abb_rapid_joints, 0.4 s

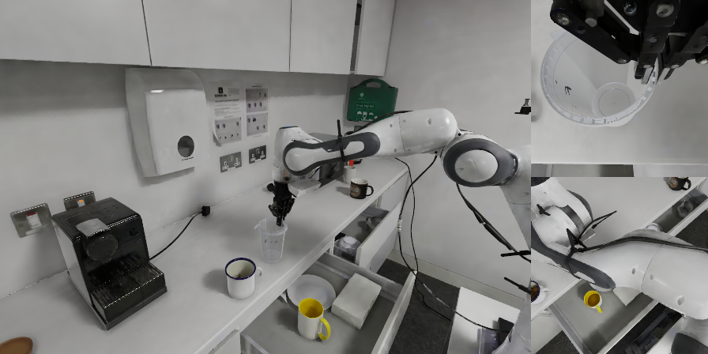R joints 2 32 8 -77 2 110 9, 709 121 122, 0 10 -99, -1 -99 -10, 8. Camera 228 773 601, 61 -71 -35, -76 -65 0
MoveAbsJ [1.8,32.2,8.0,-76.9,2.0,109.8,9.1], vmax, fine, tool0;
g_MoveTo 8.2;

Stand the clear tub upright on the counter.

MoveAbsJ [2.6,33.0,7.4,-76.1,1.3,110.4,10.0], vmax, fine, tool0;
g_MoveTo 0.3;
